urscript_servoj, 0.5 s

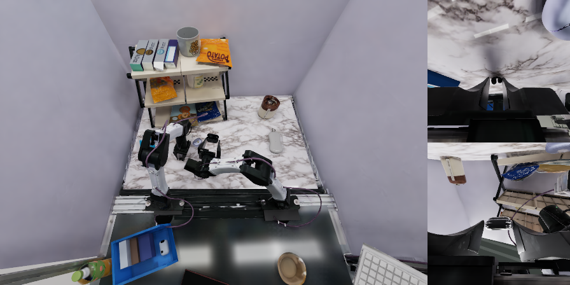R joints 72 125 83 -28 77 -112, 299 52 150, 95 -24 -22, 23 97 -4, 69. L joints -15 111 69 -54 -1 -1, 268 240 16, -10 5 -99, -24 -97 -3, 27. Camera -166 47 964, 49 0 -87, -1 -100 0
servoj([1.2504, 2.1839, 1.4430, -0.4908, 1.3476, -1.9547]) # right
rq_move(87) # right
servoj([-0.2628, 1.9424, 1.2070, -0.9455, -0.0141, -0.0252]) # left
rq_move(190) # left

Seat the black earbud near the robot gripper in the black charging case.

servoj([1.2375, 2.1542, 1.4229, -0.4446, 1.3627, -1.9789]) # right
rq_move(188) # right
servoj([-0.2515, 1.9482, 1.2023, -0.9723, 0.0060, -0.0227]) # left
rq_move(200) # left
